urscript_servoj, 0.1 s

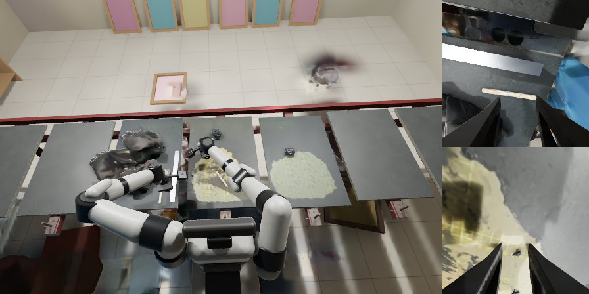R joints -36 -19 -34 -43 -69 16 -78, 542 78 12, 1 0 -100, 94 35 0, 29. L joints -82 64 -102 -111 24 38 -38, 322 265 102, 0 0 -100, -98 -19 0, 38. Camera -131 -14 1196, 53 1 -85, -3 -100 -2
servoj([-0.6368, -0.3269, -0.5964, -0.7436, -1.1964, 0.2772, -1.3618]) # right
rq_move(173) # right
servoj([-1.4272, 1.1185, -1.7832, -1.9313, 0.4173, 0.6620, -0.6655]) # left
rq_move(146) # left

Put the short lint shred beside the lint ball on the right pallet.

servoj([-0.6338, -0.3165, -0.6044, -0.7554, -1.1857, 0.2858, -1.3624]) # right
rq_move(174) # right
rq_move(143) # left
